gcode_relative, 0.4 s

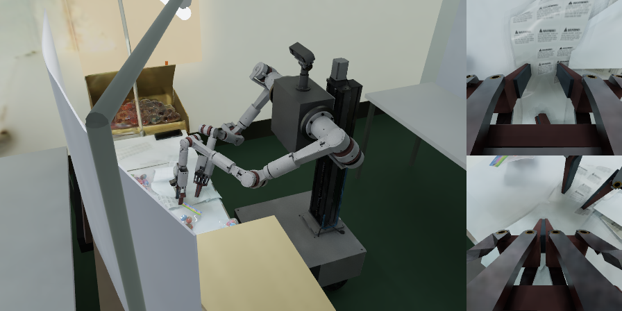R 553 -45 26, 42 40 -81, 69 -73 0, 0. L 645 -45 17, 15 1 -99, 2 -100 0, 42. Base. Camera 903 1480 1320, -27 -78 -56, -94 33 0

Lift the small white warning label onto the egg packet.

T2 G91 G1 X0.5 Y-0.4 Z-2.9 A-0.1 B-0.1 C-0.1 S42.1
